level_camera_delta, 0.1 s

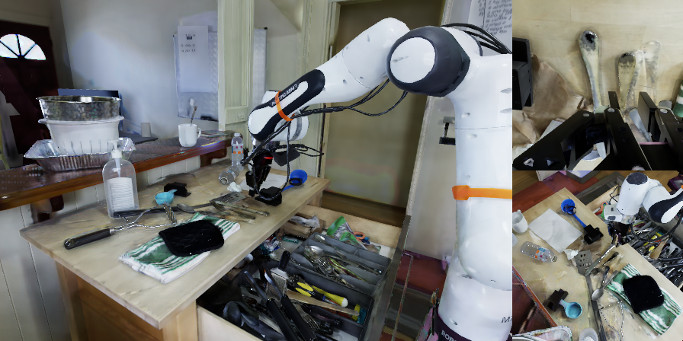R 1 368 934, -19 98 9, -49 -1 -87, 25. Camera 464, 1 30 95, 100 -2 0

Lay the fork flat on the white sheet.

R449533517503502502500
